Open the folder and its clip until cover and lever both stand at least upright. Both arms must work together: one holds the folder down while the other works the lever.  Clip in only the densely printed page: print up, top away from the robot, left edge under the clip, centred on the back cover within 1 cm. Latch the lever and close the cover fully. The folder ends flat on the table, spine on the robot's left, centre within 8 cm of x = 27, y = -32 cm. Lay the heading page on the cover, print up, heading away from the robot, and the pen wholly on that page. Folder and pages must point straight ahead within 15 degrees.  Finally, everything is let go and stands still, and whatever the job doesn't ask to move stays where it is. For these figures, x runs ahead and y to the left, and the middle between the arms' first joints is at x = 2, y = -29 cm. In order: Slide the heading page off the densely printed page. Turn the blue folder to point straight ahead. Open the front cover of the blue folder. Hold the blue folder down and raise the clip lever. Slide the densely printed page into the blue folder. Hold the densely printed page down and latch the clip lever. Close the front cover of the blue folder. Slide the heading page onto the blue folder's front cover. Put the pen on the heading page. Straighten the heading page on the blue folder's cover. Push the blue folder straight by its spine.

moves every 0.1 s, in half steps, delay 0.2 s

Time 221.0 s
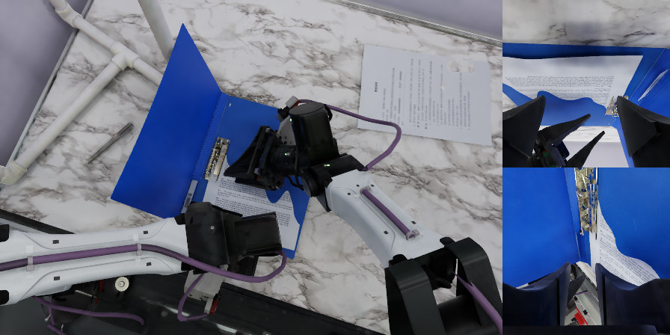C576 R492674289423560520556580478033 L491673266507599509403504525089

R501430516515500513500 L470412500494496502500
R501430518515500513500 L470404504495490490500
R499430520515502513500 L466402506495486482500
R499434518515502511500 L464418506495484482500
R499448518513502509500 L468414510495480476500
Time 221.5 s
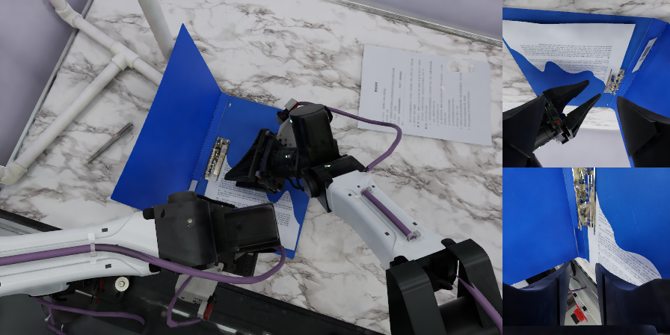C576 R492673288422560519556580479033 L490659267511599508403508523089

R497470514506502506500 L473414511495478472500
R495490510 L476428509495480476500
R494498508 L469422512497480472492
R497498510 L462420510498478470492
R499500510 L462432510499480474494
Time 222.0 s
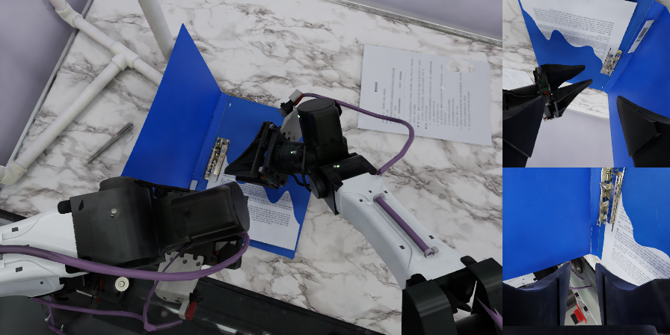C576 R492666289420555522553583483033 L486644270526596510404524513088

R498500508 L452432510501478472488
R500506504 L447434513503478472488
R500510500 L447446515503480476491
R502510500 L439446515505478474488
R500510500 L435450515507478476489
